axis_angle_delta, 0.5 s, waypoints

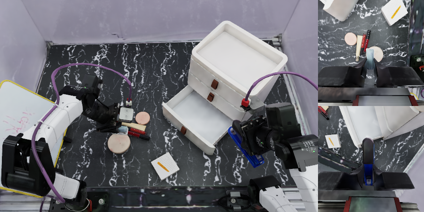R 142 -254 182, 54 27 -80, 42 -91 -2, 24. L 237 174 104, -3 -61 -79, -99 9 -4, 20. Camera -180 0 950, 51 2 -86, 0 -100 -3

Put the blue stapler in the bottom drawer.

right position: 1.2 4.5 2.7; rotation: -0.29 0.40 -0.87 10.4; gripper: 0.0
left position: -0.5 -7.0 2.7; rotation: -0.12 -0.51 -0.85 10.8; gripper: 0.0
